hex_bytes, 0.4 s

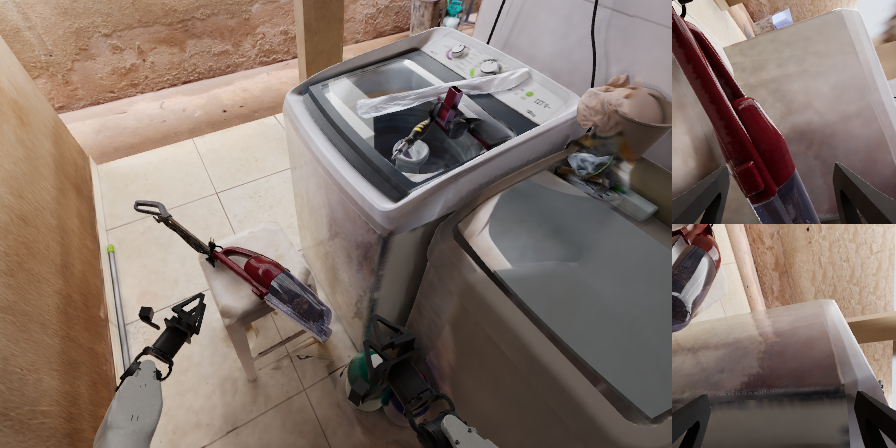R 77 658 258, -49 12 86, 12 -97 21, 89. L -351 801 395, 38 4 92, 29 -95 -8, 64. Base. Head 20 50. Camera 531, 0 77 64, 100 0 0

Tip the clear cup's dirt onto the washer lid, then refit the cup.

83B3BBA238E69AD5600277E563B9CE88F87C513467800800800800800
